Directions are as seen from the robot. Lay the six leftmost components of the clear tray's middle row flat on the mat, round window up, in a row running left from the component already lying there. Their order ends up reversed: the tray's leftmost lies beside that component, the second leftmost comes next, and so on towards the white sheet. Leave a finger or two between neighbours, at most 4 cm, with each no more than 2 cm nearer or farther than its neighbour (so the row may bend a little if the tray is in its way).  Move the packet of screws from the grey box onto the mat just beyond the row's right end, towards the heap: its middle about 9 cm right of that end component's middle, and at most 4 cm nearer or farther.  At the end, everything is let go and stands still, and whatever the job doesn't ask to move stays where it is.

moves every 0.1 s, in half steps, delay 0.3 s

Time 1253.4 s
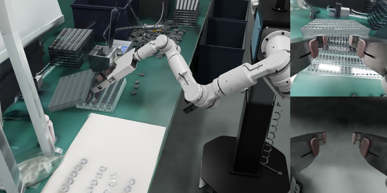C536 R577900771427567515520499598101e710772723 L435770651420559513514497599081e558734567 E500528

L507504482500502522488
L507508482500502518500
L505510483499502515484e543552481
L500508482499500516485e553556488
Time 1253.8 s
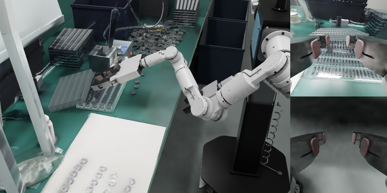C536 R576900771427567515520499598101e710772723 L437770647412544515516498599068e566749560 E500528

L502510481501500514500
L503514483500502512505
L500506490500502508500e534530495
L500506490498500509485e540530504
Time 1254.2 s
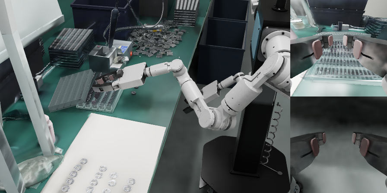C536 R576900771427567515520499598101e710772723 L438771645407534516517500599052e573757556 E500528

L500506490500500510484
L502504489500500510500
L500506488498500511500
L500504492498502509505e527520495
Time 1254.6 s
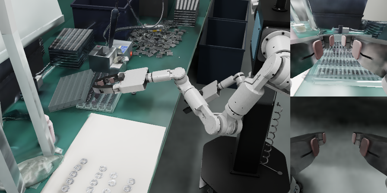C536 R576900771427567515519499598101e710772723 L438770642405526517518500598032e580763553 E500528

L500504492499500506500e531520500
L500506492501500506500
L499506496499500504494
L499506496
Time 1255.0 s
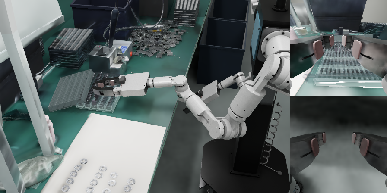C536 R576900771427567515519499598101e710772723 L437771640403520517517502598037e583766551 E500528

L500504498
L498504500500502500506e513508504
L498504500500502500505e515508505
L499506496
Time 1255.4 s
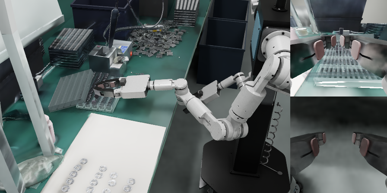C536 R576900771427567515519499598101e710772723 L437772639403518517518502598031e585767550 E500528

L500504498
L500506498
L500506498498500502505
L500504498
